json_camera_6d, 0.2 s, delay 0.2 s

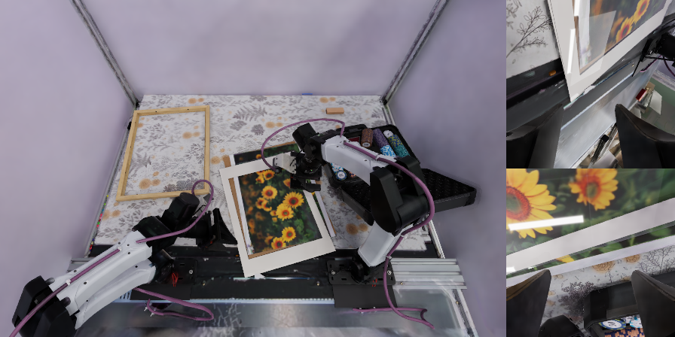R 201 39 902, -11 43 90, 7 -90 44, 82. L -77 229 774, 75 25 61, 64 -53 -56, 53. Camera 854, -2 -51 -86
{"right": {"position": [0.201, 0.039, 0.902], "rotation": [-0.991, -0.117, -0.071, 0.074, -0.896, 0.438], "gripper": 0.082}, "left": {"position": [-0.077, 0.229, 0.774], "rotation": [-0.185, -0.809, 0.559, 0.636, -0.532, -0.559], "gripper": 0.053}}

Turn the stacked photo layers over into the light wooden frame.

{"right": {"position": [0.242, 0.091, 0.874], "rotation": [-0.962, 0.195, -0.192, -0.267, -0.825, 0.498], "gripper": 0.083}, "left": {"position": [-0.077, 0.229, 0.774], "rotation": [-0.184, -0.808, 0.560, 0.636, -0.532, -0.559], "gripper": 0.052}}
